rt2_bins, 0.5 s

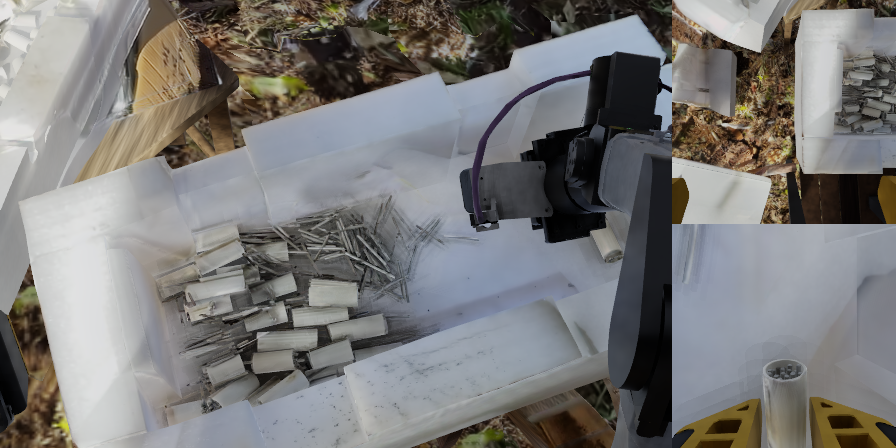R 407 -328 33, 42 4 -90, 90 -15 41, 20. L 279 193 378, 47 -1 -88, 0 -100 2, 93. Camera 67 8 887, 40 -14 -91, -33 -94 0

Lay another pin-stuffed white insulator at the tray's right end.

0 128 128 128 128 128 128 210 128 128 128 128 128 128 0
